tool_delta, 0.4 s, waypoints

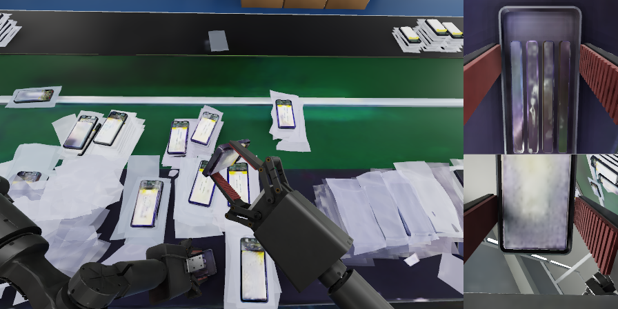R -4 329 171, -61 14 78, -49 71 -51, 65. L -74 652 9, 25 97 7, 28 0 -96, 64. Camera 667, 2 87 49, 100 -2 0

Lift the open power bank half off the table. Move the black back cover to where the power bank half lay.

R500500500500500500459 L500500500500500500465
